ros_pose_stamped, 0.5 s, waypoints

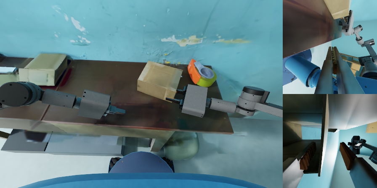R 455 -136 62, 36 92 -17, -93 37 1, 43. L 351 77 101, 0 -88 -47, -1 -47 88, 0. Base. Head 0 57. Camera 148 0 545, 54 0 -84, 0 -100 0
right_pose: {position: {x: 0.4553, y: -0.1359, z: 0.0624}, orientation: {x: -0.426, y: 0.635, z: 0.365, w: 0.531}}
right_gripper: {position: 0.0434}
left_pose: {position: {x: 0.3512, y: 0.0766, z: 0.1011}, orientation: {x: 0.857, y: -0.003, z: 0.001, w: 0.516}}
left_gripper: {position: 0.0000}
base: {forward: 0.0000, left: 0.0000, turn_left: 0.000}
head: {pan: 0.001, tilt: 0.999}

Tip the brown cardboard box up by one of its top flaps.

right_pose: {position: {x: 0.4654, y: -0.1109, z: 0.0581}, orientation: {x: -0.426, y: 0.635, z: 0.365, w: 0.531}}
right_gripper: {position: 0.0431}
left_pose: {position: {x: 0.3512, y: 0.0768, z: 0.1011}, orientation: {x: 0.857, y: -0.004, z: 0.002, w: 0.515}}
base: {forward: 0.0000, left: 0.0001, turn_left: 0.001}
head: {pan: 0.000, tilt: 0.998}
